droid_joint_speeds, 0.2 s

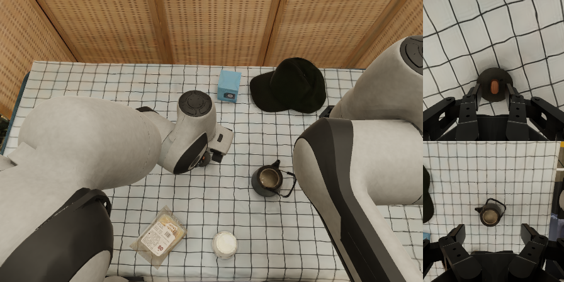R joints 0 -40 2 -153 0 114 47, 340 -238 317, 3 -2 -100, -100 -1 -3, 78. L joints -23 17 -4 -141 4 159 34, 428 30 43, 1 0 -100, -95 32 -1, 35. Camera 141 -14 870, 37 1 -93, 4 -100 0

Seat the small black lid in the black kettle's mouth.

[0.14, 0.36, 0.32, 0.03, 0.22, 0.30, 0.54, 0.17, 0.09, -0.61, -0.02, -0.19, -0.15, -0.42, 0.20, 0.59]
